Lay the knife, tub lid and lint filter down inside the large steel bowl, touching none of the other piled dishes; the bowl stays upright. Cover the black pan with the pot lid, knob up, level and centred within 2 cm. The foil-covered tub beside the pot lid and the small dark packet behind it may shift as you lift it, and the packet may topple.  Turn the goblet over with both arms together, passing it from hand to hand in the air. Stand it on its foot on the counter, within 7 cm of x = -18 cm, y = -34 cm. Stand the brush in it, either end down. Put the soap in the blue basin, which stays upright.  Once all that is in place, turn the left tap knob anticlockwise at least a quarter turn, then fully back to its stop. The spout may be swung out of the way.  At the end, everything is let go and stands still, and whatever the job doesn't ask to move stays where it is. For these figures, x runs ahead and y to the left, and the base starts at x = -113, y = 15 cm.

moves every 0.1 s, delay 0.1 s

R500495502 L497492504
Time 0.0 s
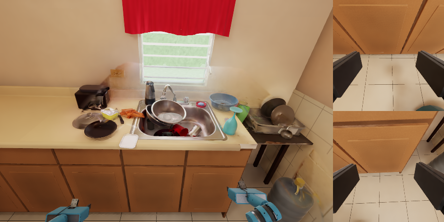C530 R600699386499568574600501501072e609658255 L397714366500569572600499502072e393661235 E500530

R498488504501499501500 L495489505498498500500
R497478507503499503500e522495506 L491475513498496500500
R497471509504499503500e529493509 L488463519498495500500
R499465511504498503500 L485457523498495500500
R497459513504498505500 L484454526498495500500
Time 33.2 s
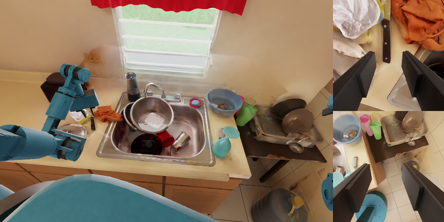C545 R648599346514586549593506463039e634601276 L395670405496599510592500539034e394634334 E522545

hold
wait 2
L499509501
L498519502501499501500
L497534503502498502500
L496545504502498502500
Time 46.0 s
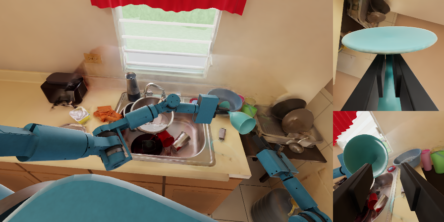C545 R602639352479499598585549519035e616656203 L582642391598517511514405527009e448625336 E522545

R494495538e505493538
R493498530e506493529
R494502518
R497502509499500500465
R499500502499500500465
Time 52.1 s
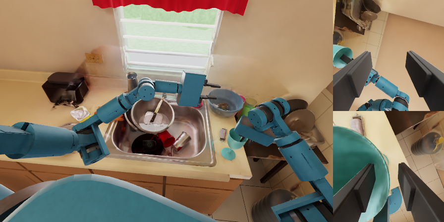C545 R599658357511596525586503450029e609618274 L559607385598517511513405527044e426628342 E522545

R500493499
R499487497
R497478495
R496471493
R497476495
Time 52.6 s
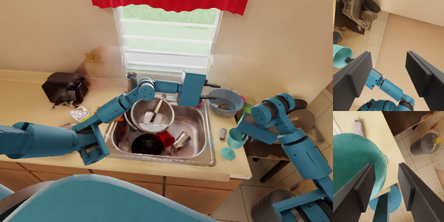C545 R598651356512596525586502450029e610616275 L559607385598517511513405527044e426628342 E522545

R498483497
R499492499
Re505497501
Re505498500
hold
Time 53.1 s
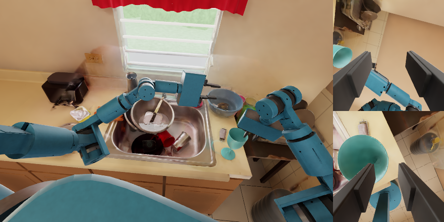C545 R597645354511596525586503450029e611613277 L559607385598517511513405527044e426628342 E522545

hold
hold
R504500499e504500499
R515500498501502500500e513500496
R531499497502504500500e525500492
R547499493502506500500e536499488
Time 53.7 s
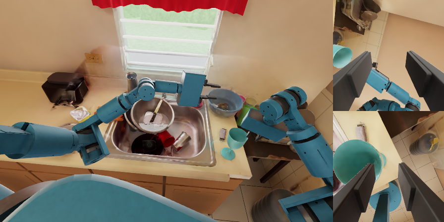C545 R602645354512596526585503448030e616613275 L559607385598517511513405527044e426628342 E522545

R560498488502507499500e546499482
R569497483503508498500e554497475
R576496476503510498500e560494467
R582494468503510498500e563491460
R583491460503510498500e563489452
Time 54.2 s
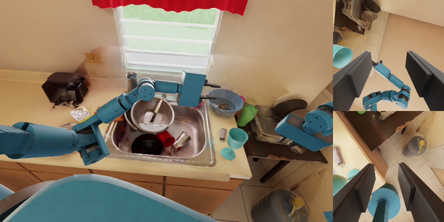C545 R637643345517594529577505436030e642611262 L559607385598517511513405527044e426628342 E522545

R582490451502511498500e561485444
R579489443501512497500e557481437
R573488436501511497500e551478432
R566488431500510497500e544476427
R557488427499511498500e536473426
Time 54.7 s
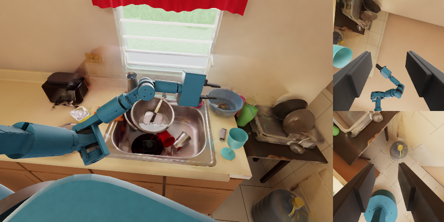C545 R677637316527592528563505423030e672601231 L559607385598517511513405527044e426628342 E522545

R548489427499511498500e527472427
R540489428499510498500e519472430
R530490431498509499500e512473434
R522491437498508500500e505475442
R516493446498507500500e501479450
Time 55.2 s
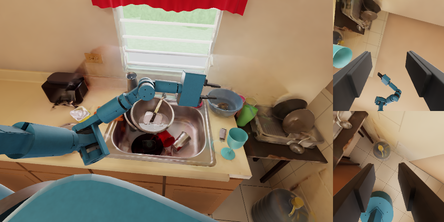C545 R697632278533592520549502413030e684587195 L559607385598517511513405527044e426628342 E522545

R511495456498506500500e499482461
R506496468499504500500e498487472
R503497482e498493483
R501499493e499497495
hold
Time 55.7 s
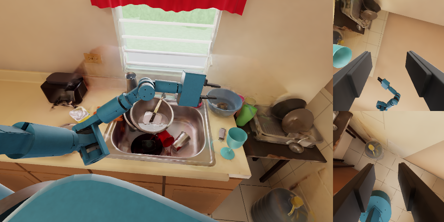C545 R701627259534593515541500409030e682578176 L559605385598517510514405527044e426626343 E520545

hold
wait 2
E140500
E140500
E187500
E257500
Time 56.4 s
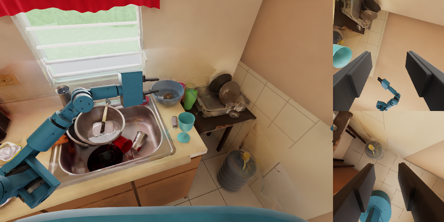C545 R676627338525593528575500433030e692577255 L495605395585517549501405530044e391626303 E494545

E329500
E401500
E473500
hold
hold
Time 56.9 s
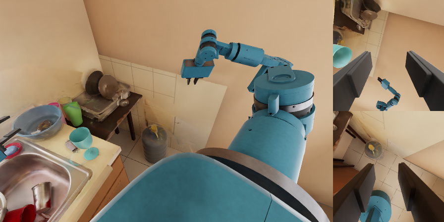C545 R538625433496593537599500511030e611576390 L375603336520517596478405521044e374624197 E450545

B502502506
B503504512
B504506517
B505507519
B505508521
B506508521
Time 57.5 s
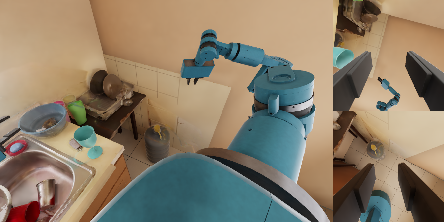C545 R538624433496593537599500511030e612574389 L375602337521517596478405522044e373623197 E450545

B506508521
B506508521
B505508521
B505508521
B505508521
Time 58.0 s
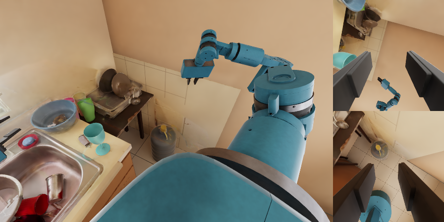C545 R537627433495593537599500512030e611577390 L375604335520517597478405521044e375625196 E450545

B506508521
B506508521
B506508521
B506508521
B506508521
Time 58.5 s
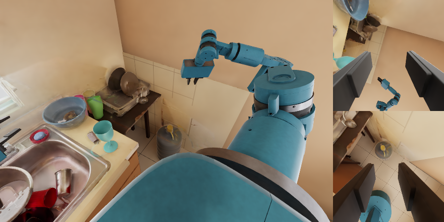C545 R539625434495593537599500512030e612575391 L376603336520517597478405521044e376624197 E450545

B506508521
B505508521
B505508521
B505508521
B506508521
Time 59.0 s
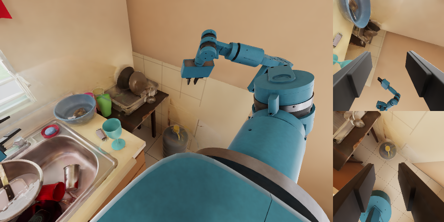C545 R534626434495593537599500513030e608576391 L373603335519517597478405521044e373624195 E450545

B506508521
B506508521
B506508521
B506508521
B506508521
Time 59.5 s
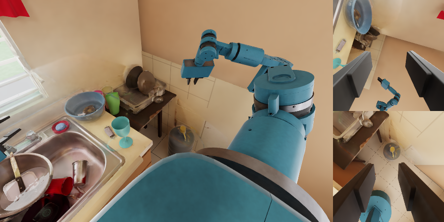C545 R536622432496593537599500511030e609573389 L373600335520517596478405521044e372621196 E450545

B506508521
B506508522
B505508522
B505508521
B505508521
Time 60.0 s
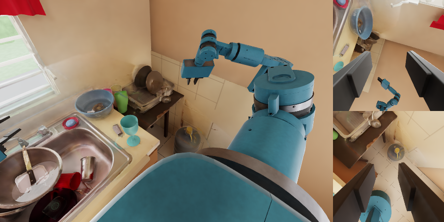C545 R537627433495593537599500512030e611577390 L376605335519517597478405521044e376626195 E450545

B506508521
B506507521
B506507521
B506508521
B506508521
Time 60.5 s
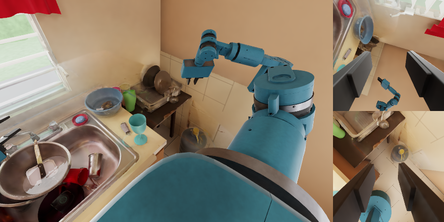C544 R536625435495593537599500513030e610575393 L374603336519517597478405521044e375624197 E450545

B506508521
B506508521
B506508521
B506508521
B506508521
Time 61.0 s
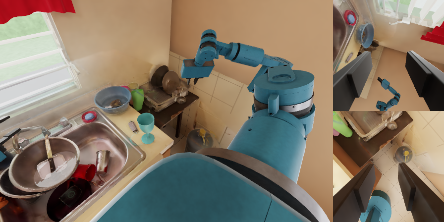C544 R540627434495593537599500512030e614577391 L378605337520517596478405521044e377626198 E450545

B506507521
B506507521
B506507521
B506508521
B506508521
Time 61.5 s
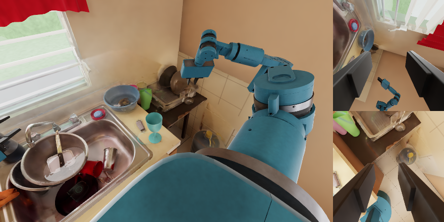C545 R537629434495593537599500512030e611579391 L376607335519517597478405521044e376628196 E450545

B506508521
B506508521
B506508521
B506508521
B506508521
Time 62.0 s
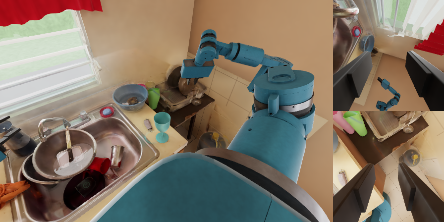C544 R538624434495593537599500512030e611575391 L375602337520517596478405521044e375623197 E450545

B506507521
B506507521
B506507522
B506508521
B506508521
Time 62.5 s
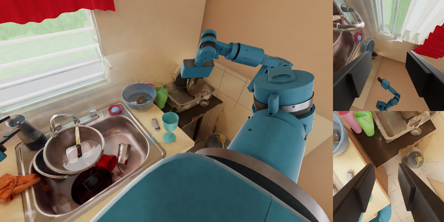C545 R536627433495593537599500511030e609578389 L373605336520517596478405521044e373626196 E450545

B506508521
B506507521
B506507521
B506507521
B506508521
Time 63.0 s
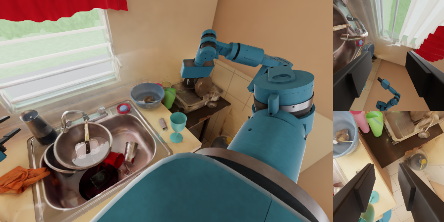C544 R537625435496593537599500511030e611575392 L375603338520517596478405521044e374624199 E450545

B506508521
B506508521
B506508521
B506507521
B506507521
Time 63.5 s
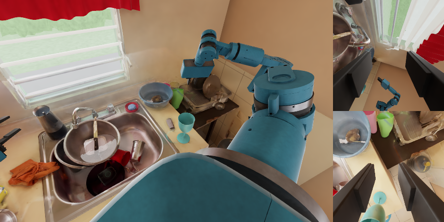C545 R538628433496593537599500511030e611578389 L375606336520517596478405521044e375627196 E450545

B506507521
B506508521
B506508521
B506508521
B506507521
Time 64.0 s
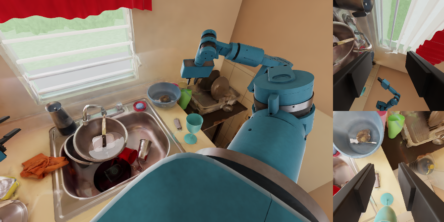C545 R537631432496593537599500511030e610582388 L374609335520517596478405521044e373630196 E450545

B506507521
B506507521
B507507521
B507507521
B507507521
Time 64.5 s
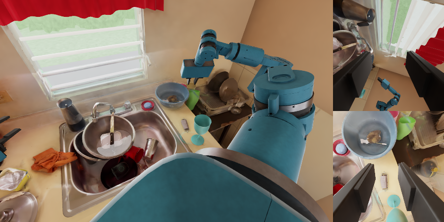C545 R537628433496593537599500511030e610578389 L374606337521517596478405522044e372627197 E450545

B506508521
B506508521
B506508521
B506507521
B506507521
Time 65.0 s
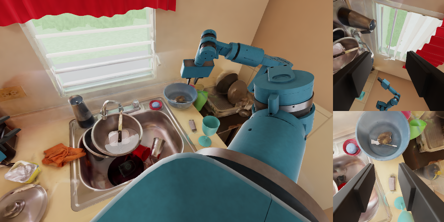C544 R537623434495593537599500513030e611573392 L376601335519517597478405521044e377621195 E450545

B506507521
B506507521
B506507521
B506507521
B507507521
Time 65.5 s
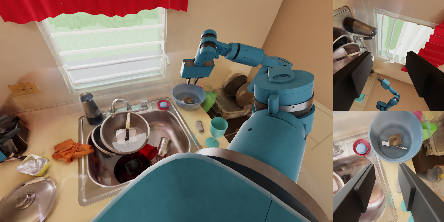C545 R534630435495593537599500512030e607581392 L372608337520517597478405521044e372629198 E450545

B507507521
B507507521
B506507521
B506507522
B506507522
